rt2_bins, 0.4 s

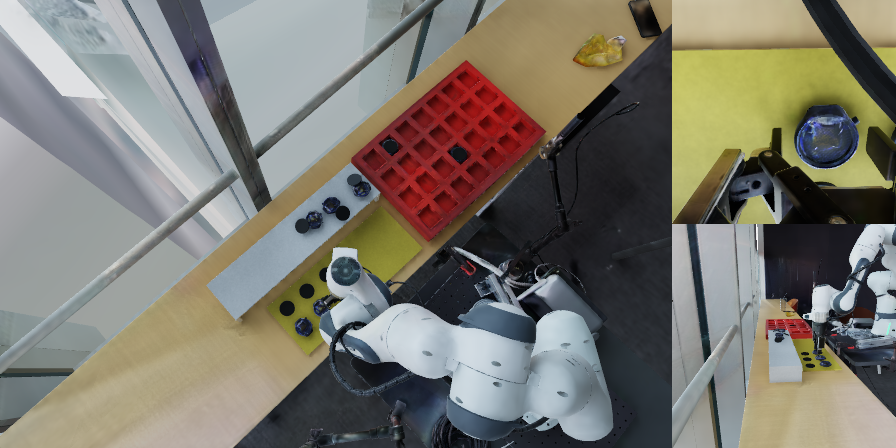R 478 198 23, 0 -1 -100, -1 100 -1, 66. Camera 341 362 1466, 20 -19 -96, -67 -74 1

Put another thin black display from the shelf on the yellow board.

0 133 129 146 129 128 137 65
